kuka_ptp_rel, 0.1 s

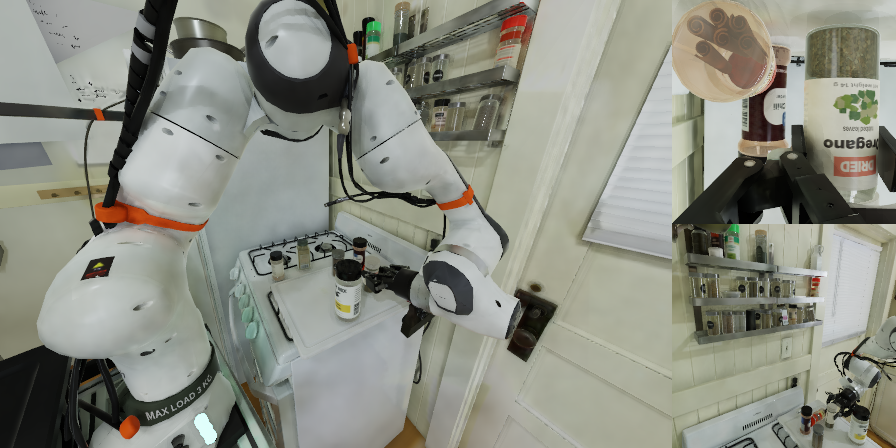R joints -12 32 -26 -120 68 80 -159, 477 -59 138, 17 95 -25, -99 17 -2, 43. Camera 17 -368 500, 66 66 -36, 71 -70 1

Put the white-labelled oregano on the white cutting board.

PTP_REL {A1 -0.03, A2 -0.15, A3 0.06, A4 -0.13, A5 -0.11, A6 0.23, A7 0.15}
GRIP(3.5)
